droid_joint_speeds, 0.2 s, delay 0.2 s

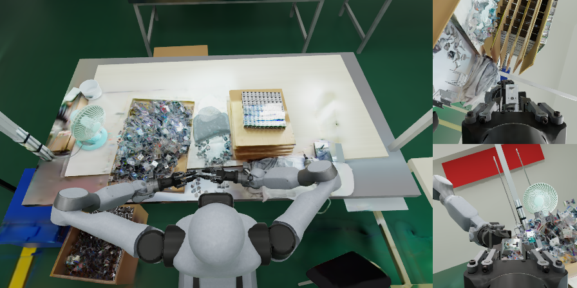R joints -159 -46 81 100 95 37 -38, 384 73 165, 11 99 6, 95 -8 -32, 34. L joints 143 21 -61 -104 -152 36 48, 376 99 165, 26 -97 -2, 33 7 94, 31. Camera -135 -1 1319, 52 -1 -86, -3 -100 -1

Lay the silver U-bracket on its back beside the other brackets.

[0.07, 0.15, -0.06, 0.11, -0.05, -0.08, 0.04, 1.00, -0.02, -0.07, 0.01, 0.07, 0.16, 0.10, 0.08, 0.64]
